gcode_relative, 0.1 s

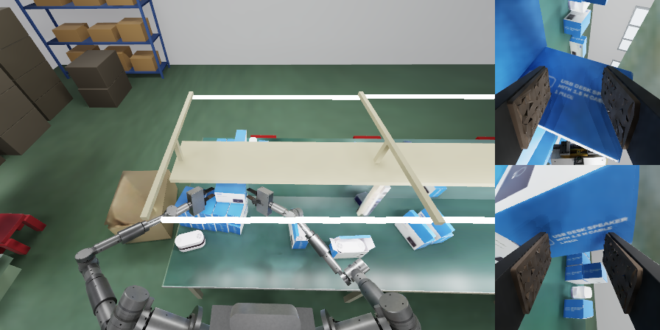R 664 51 282, 62 74 -25, 39 -2 92, 41. L 671 279 279, 73 -62 -29, 37 -1 93, 39. Camera -63 32 1364, 66 2 -75, 2 -100 -1

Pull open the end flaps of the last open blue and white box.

T1 G91 G1 X-21.5 Y-4.8 Z0.3 A0.0 B0.0 C0.0 S40.2
T2 G91 G1 X-23.0 Y3.9 Z0.0 A0.0 B0.0 C0.0 S39.6
